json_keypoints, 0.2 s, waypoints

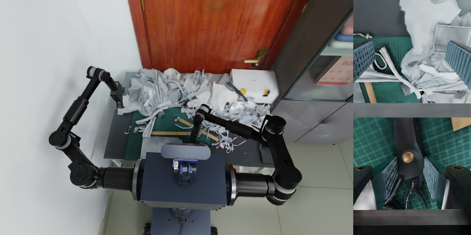R 375 -71 16, 0 0 -100, 93 -36 0, 33. L 577 424 211, 21 0 -98, 98 0 21, 82. Camera -172 14 1360, 48 3 -87, 5 -100 -1
{"right": {"points": [375.4, -70.9, 135.7, 350.2, -61.4, 15.7, 400.1, -80.3, 15.6]}, "left": {"points": [551.9, 424.1, 328.3, 627.0, 423.7, 221.7, 527.0, 423.7, 200.3]}}

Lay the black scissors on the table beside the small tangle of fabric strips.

{"right": {"points": [375.5, -70.8, 137.3, 365.8, -67.1, 17.3, 384.4, -74.4, 17.3]}, "left": {"points": [551.9, 423.7, 328.3, 627.8, 423.5, 221.8, 526.1, 423.6, 200.1]}}
